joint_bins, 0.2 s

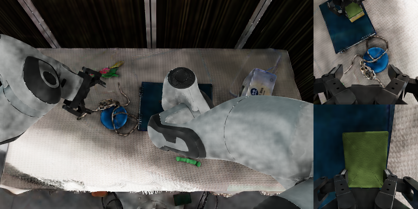R joints 10 22 13 -133 -11 154 72, 471 -34 37, 0 0 -100, -100 -8 0, 58. L joints 33 -9 -28 -144 -41 133 103, 463 218 194, 11 -41 -91, -90 34 -26, 85. Camera 201 4 851, 37 3 -93, 9 -100 1

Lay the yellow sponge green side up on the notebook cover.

129 128 127 128 126 127 130 254 128 128 128 128 128 128 128 255
